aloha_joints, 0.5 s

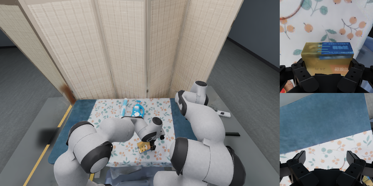R joints -12 -9 -11 -128 -2 119 45, 456 -447 300, 0 0 -100, -93 38 0, 85. L joints -33 14 -19 -131 9 136 -27, 312 -136 103, -6 12 -99, -97 -24 2, 76. Camera -87 -68 1110, 71 0 -71, -3 -100 -3
[-0.576, 0.237, -0.324, -2.292, 0.160, 2.380, -0.474, 0.90, -0.207, -0.156, -0.195, -2.226, -0.036, 2.072, 0.791, 1.00]

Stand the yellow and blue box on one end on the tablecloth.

[-0.403, 0.027, -0.431, -2.580, -0.664, 2.793, 0.380, 0.89, -0.207, -0.156, -0.195, -2.226, -0.036, 2.072, 0.791, 1.00]
